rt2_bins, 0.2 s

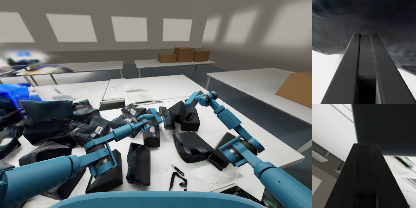R 818 -269 263, 76 26 -60, -60 64 -48, 0. L 775 -46 131, 70 -51 -50, -72 -53 -46, 0. Base. Camera 56 2 744, 83 0 -56, 0 -100 0

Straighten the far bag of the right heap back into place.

0 130 100 129 103 124 150 255 128 128 128 128 128 128 255 128 128 128
